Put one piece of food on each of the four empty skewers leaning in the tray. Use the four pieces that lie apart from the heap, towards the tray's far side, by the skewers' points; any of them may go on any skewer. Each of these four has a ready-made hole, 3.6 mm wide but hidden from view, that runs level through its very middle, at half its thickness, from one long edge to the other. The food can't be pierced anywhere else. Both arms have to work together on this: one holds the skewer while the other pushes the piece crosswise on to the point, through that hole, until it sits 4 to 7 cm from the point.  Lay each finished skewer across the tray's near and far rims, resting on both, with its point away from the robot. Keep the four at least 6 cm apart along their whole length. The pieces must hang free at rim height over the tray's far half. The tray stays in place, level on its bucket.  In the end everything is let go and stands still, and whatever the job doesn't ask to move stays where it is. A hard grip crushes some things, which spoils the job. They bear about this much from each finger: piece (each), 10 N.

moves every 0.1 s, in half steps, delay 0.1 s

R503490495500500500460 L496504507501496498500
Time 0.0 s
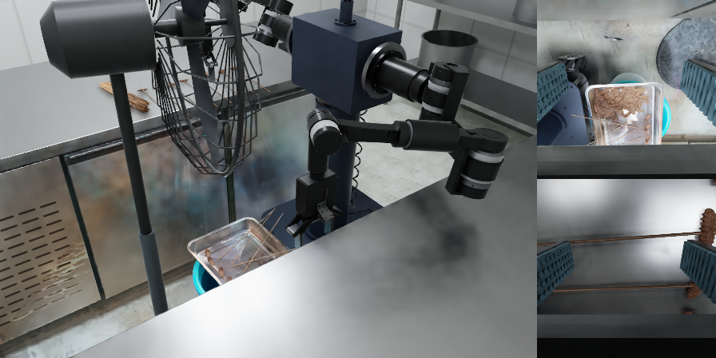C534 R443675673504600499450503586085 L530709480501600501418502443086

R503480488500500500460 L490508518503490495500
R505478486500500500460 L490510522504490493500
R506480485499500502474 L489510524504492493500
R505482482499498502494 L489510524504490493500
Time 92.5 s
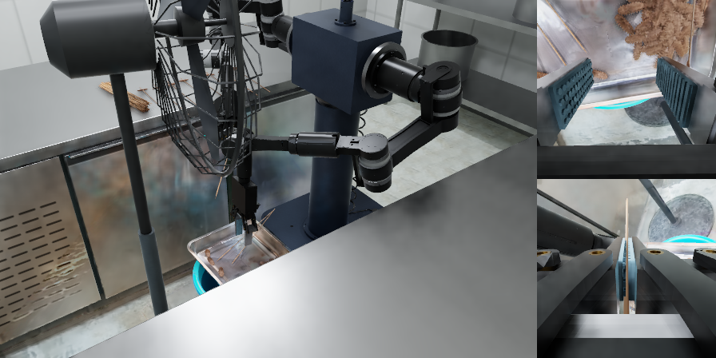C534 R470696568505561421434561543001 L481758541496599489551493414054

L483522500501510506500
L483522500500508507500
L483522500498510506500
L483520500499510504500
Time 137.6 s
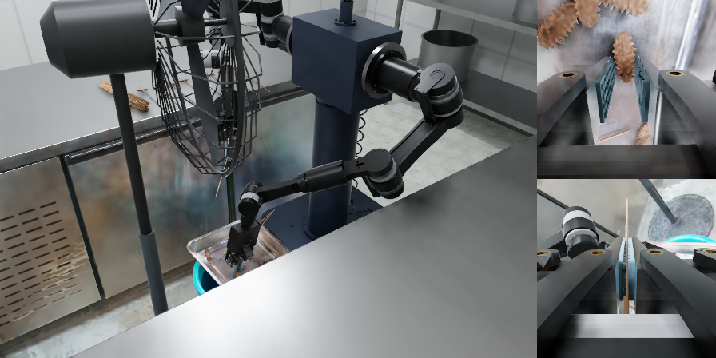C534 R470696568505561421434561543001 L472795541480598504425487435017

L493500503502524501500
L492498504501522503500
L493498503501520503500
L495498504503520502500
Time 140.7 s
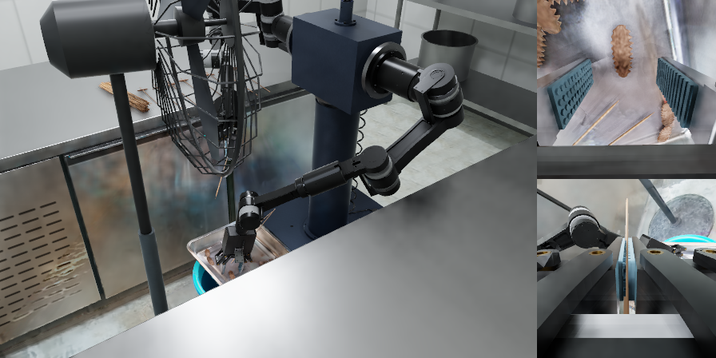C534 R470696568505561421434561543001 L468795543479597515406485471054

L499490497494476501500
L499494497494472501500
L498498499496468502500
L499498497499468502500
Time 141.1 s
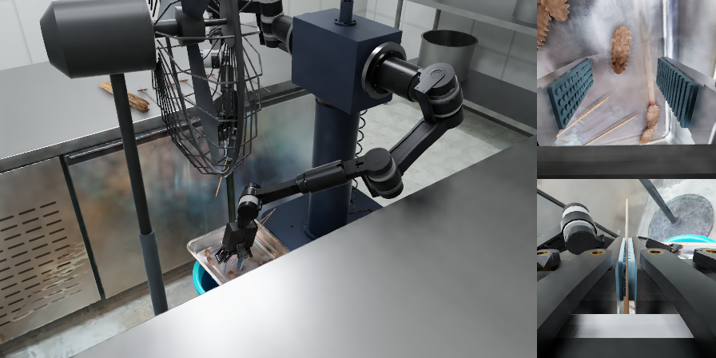C534 R470696568505561421434561543001 L468793542477597508414483452054

L499498497499468502500
L498498499502466501500
L498498499504466501500
L498498499506466502500
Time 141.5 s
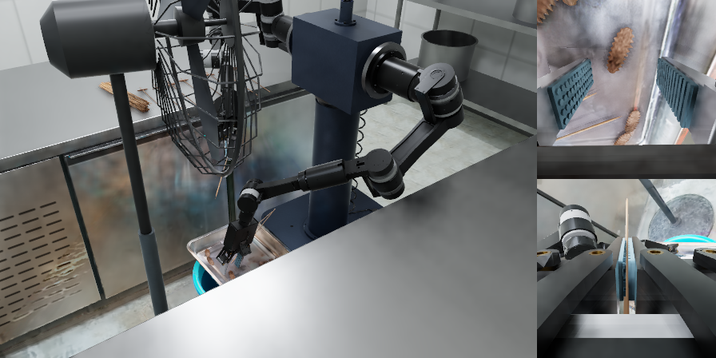C534 R470696568505561421434561543001 L467792541474597502430483431054

L498498499507468500500
L500498500510468500500
L500498500510466500500
L498498499511466498500
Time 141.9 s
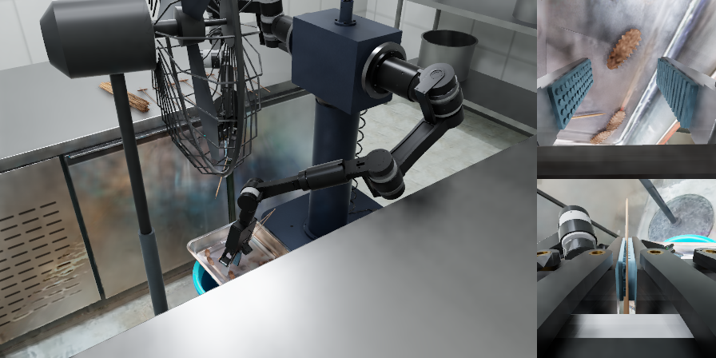C534 R470696568505561421434561543001 L468792542474596502451488414054

L498498499511468498500
L499496497511466498500
L500496500511466498500
L498498499507466497500
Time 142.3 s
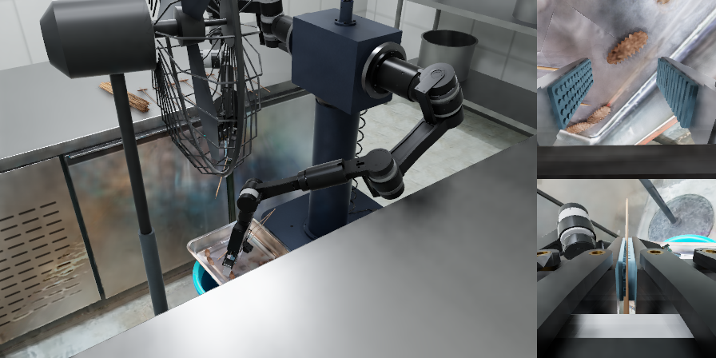C534 R470696568505561421434561543001 L467791542474597503475497403054

L499498497507466497500
L498496499504466498500
L499498497501466498500
L501498498500466500500
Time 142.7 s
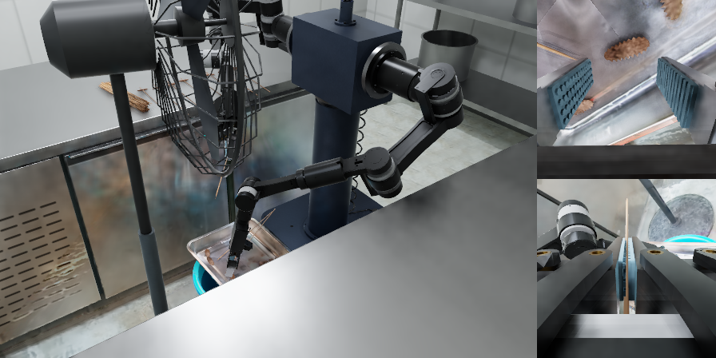C534 R470696568505561421434561543001 L467791541475597500503501400054

L500496500498466499500
L498500499498470499500
L497502501497474501500
L499502502497486501500
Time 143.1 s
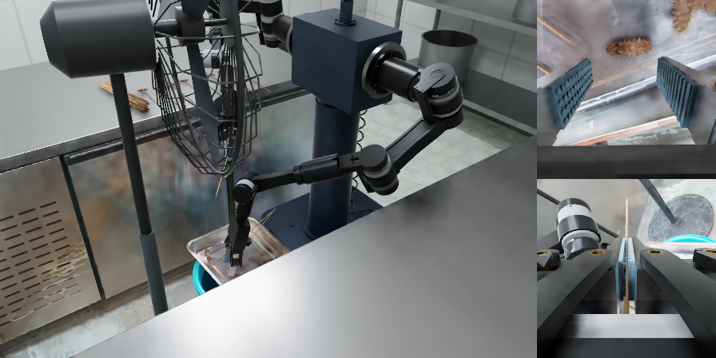C534 R470696568505561421434561543001 L467791540476597494528500404054

L501504503
L500504500500498500500
L501504498
L500506500500496500500
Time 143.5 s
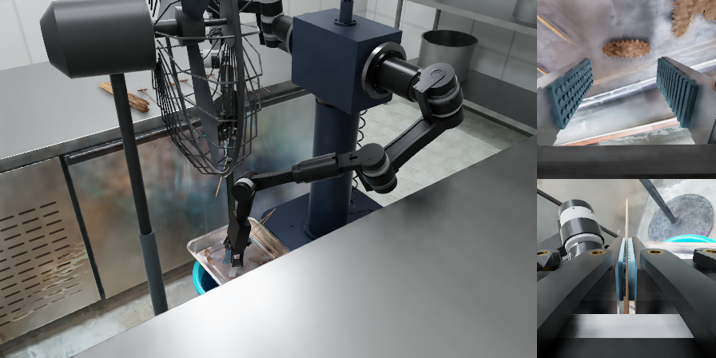C534 R470696568505561421434561543001 L467792540477597492532499405054

L500506500
L499504502
L500504500
L500502500500498500500
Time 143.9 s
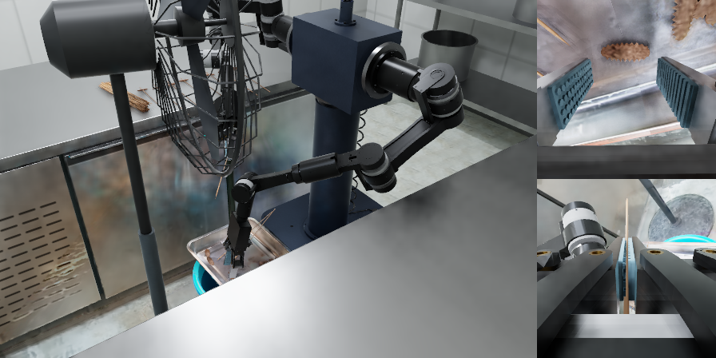C534 R470696568505561421434561543001 L468793540477597491534499406054

hold
hold
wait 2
L500504500
L500508500
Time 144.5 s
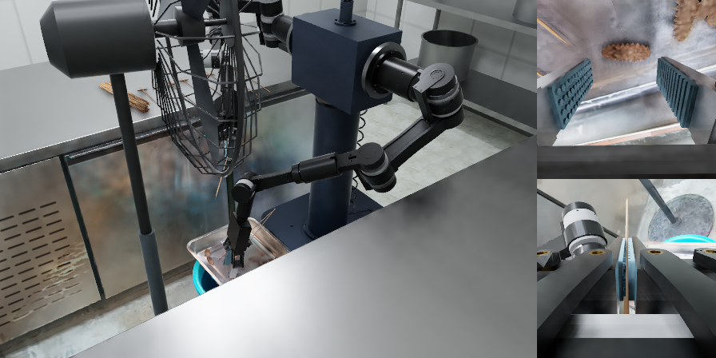C534 R470696568505561421434561543001 L468793540477597491535499406054

L500508500
L500508500500502500500
L500508500
L500506500
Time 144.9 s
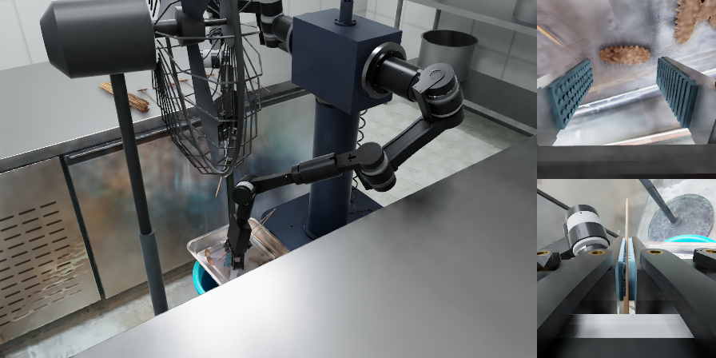C534 R470696568505561421434561543001 L468795540477597491534499406054

L502504501
L502504501
L500504500
L500504500500502500500
